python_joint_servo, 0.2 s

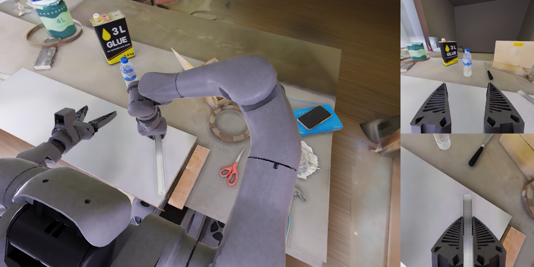R joints 41 3 -116 -99 172 -17 -53, 382 182 77, 21 14 -97, 53 -85 0, 26. L joints 138 8 -40 -156 -41 25 3, 363 432 145, 92 17 -36, 18 -98 0, 119. Camera 1 -173 836, 51 21 -83, 40 -92 1
right.servo_j([0.724, 0.050, -2.021, -1.730, 2.997, -0.298, -0.929])
right.gripper.move(0.026)
left.servo_j([2.408, 0.142, -0.706, -2.723, -0.717, 0.432, 0.048])
left.gripper.move(0.119)

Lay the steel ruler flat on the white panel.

right.servo_j([0.677, 0.125, -2.000, -1.601, 2.987, -0.372, -0.950])
right.gripper.move(0.019)
